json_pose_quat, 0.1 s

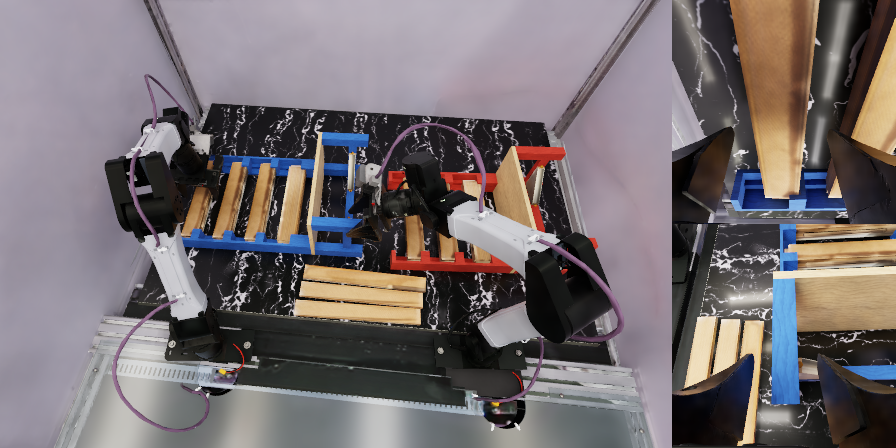R 248 -16 165, 3 93 -36, 100 -5 -2, 57. L 401 403 43, 16 -1 -99, -5 -100 0, 82. Camera -193 -1 899, 51 3 -86, 3 -100 -1
{"right": {"position": [0.248, -0.016, 0.165], "rotation": [0.399, -0.599, -0.564, -0.404], "gripper": 0.057}, "left": {"position": [0.401, 0.403, 0.043], "rotation": [0.003, 0.996, -0.025, 0.081], "gripper": 0.082}}

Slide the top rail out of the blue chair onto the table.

{"right": {"position": [0.247, -0.017, 0.148], "rotation": [0.396, -0.599, -0.564, -0.408], "gripper": 0.056}, "left": {"position": [0.399, 0.403, 0.026], "rotation": [0.004, 0.996, -0.025, 0.081]}}
